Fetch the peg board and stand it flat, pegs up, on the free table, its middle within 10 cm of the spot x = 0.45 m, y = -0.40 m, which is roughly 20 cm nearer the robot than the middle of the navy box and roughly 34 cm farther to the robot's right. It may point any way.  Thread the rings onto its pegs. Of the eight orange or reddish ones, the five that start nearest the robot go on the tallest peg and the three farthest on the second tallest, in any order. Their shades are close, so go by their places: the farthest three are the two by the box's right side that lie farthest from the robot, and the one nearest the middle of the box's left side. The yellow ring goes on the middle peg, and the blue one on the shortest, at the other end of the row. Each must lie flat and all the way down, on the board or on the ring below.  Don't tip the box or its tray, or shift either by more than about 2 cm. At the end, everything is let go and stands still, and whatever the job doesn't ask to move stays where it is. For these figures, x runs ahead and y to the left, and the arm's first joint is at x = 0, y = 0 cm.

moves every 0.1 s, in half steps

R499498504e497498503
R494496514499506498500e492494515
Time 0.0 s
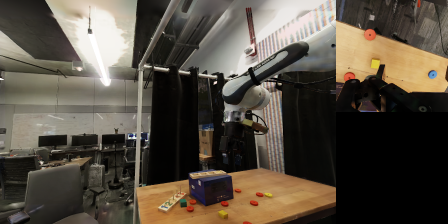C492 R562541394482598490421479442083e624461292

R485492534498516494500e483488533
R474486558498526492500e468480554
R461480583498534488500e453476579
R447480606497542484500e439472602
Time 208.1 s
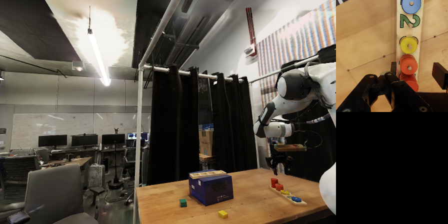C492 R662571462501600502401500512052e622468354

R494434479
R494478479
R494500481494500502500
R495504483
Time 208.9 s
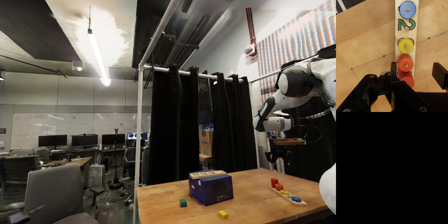C492 R661566460500600500401500512052e621467351

R498498494
R499496496
R499496496
R499496496
R499496496
R499498496
hold
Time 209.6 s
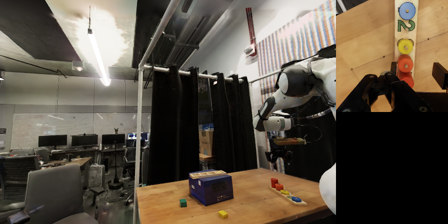C492 R661565460500600500401500512052e621466351

hold
hold
hold
hold
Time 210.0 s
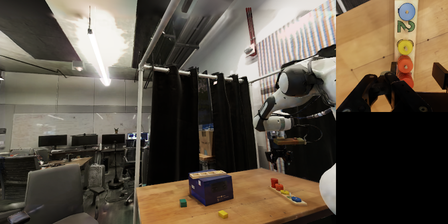C492 R661565459500600500401500512052e621466351

hold
hold
hold
hold
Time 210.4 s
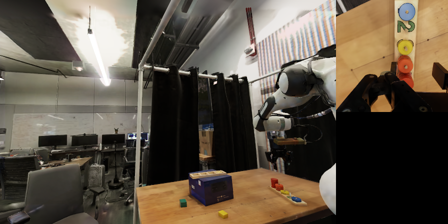C492 R661565459500600500401500512052e621466351

hold
hold
hold
hold
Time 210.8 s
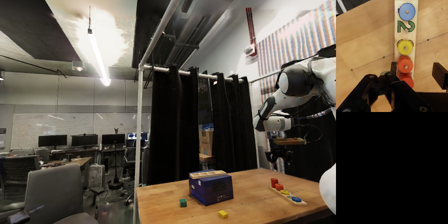C492 R661565459500600500401500512052e621466351

done
